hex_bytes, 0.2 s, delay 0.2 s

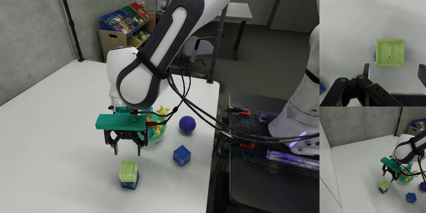R -109 507 343, -2 95 -32, -100 -1 4, 75. Camera 663, 0 65 76, 100 0 0

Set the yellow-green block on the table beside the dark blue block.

80080080080080080022E
